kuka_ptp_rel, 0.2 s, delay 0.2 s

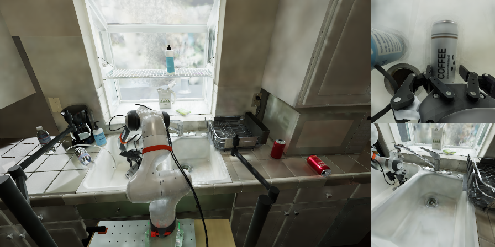R joints 12 50 14 -100 -6 143 48, 552 284 -223, -14 6 -99, 37 93 1, 70. Camera -478 -87 735, 88 -2 -48, -3 -100 0

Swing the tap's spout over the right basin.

PTP_REL {A1 -0.04, A2 -4.14, A3 0.27, A4 -1.60, A5 0.41, A6 -1.47, A7 -0.36}
GRIP(70.3)
